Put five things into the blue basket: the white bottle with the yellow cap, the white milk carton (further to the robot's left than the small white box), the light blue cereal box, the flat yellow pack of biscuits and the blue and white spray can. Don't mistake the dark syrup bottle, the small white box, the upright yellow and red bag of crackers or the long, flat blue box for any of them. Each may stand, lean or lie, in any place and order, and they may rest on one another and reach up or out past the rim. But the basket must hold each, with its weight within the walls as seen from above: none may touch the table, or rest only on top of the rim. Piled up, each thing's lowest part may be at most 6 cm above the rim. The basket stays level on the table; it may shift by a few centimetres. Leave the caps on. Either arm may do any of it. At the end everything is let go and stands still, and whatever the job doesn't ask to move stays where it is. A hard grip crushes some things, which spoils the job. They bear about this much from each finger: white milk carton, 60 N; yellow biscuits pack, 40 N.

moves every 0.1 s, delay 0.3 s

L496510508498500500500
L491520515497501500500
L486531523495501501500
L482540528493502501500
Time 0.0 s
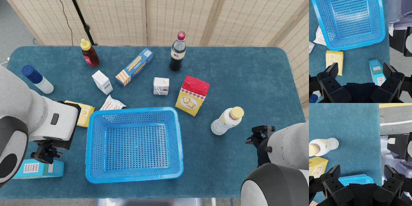C569 R565637261500600501489501401085e550554143 L441638277498600499485499401085e426553161

L481544531491502501500
L485534525492502501500
L485533527493502501500
L484533529493503502500
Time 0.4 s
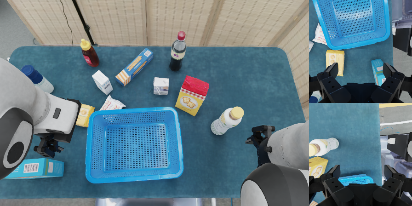C569 R565637261500600501489501401085e550554143 L439645282499600497485497401085e427550168

L482536532493503502500
L484530526493503502500
L484533527493503502500
L483535529493503501500
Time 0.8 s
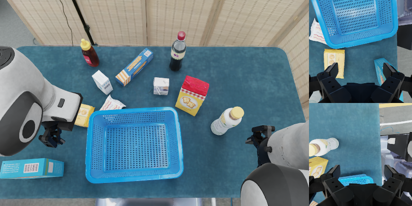C569 R565637261500600501489501401085e550554143 L435654288498600492484491402085e428546183

L481538532493503501500
L484533527494502501500
L483535528493502502500
L483536529493503502500
